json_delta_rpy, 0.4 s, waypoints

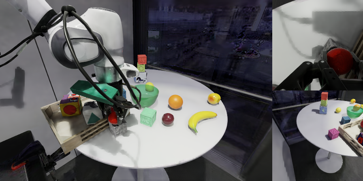R 452 -95 77, -1 0 -100, -34 94 1, 43. Camera 259 -419 401, 60 64 -48, 72 -69 -1

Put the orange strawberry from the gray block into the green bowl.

{"arm": {"position": {"x": 71.6, "y": 20.8, "z": 55.0}, "rotation": {"roll": -0.1, "pitch": -0.4, "yaw": -0.1}, "grip": 0.02}}
